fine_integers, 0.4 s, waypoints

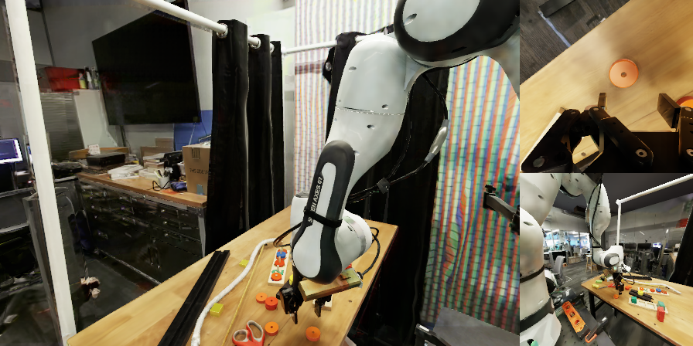R 450 30 43, 3 -2 -100, 42 91 0, 58. Camera 108 480 561, 72 -65 -22, -68 -73 -5
44963,3008,4310,6715,30299,-188,5802

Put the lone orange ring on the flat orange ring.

42872,3082,3713,6647,30637,72,5796
